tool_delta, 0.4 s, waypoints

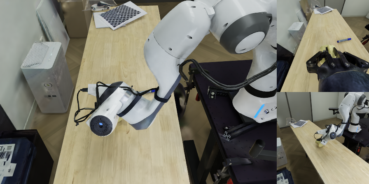R -111 769 702, 0 57 82, 100 0 0, 30. Camera 877, 0 71 70, 100 0 0

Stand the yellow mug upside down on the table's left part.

R497497504501524501499
